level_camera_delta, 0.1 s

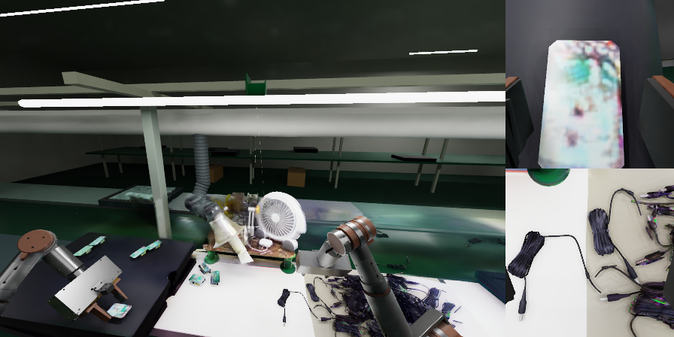R 221 509 500, 6 85 53, 99 0 -12, 72. L -436 560 416, 63 77 -7, -10 0 -99, 49. Base. Camera 692, 0 25 97, 100 0 0

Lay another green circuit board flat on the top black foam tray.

R500500500 L501475506500496502501 B500500500
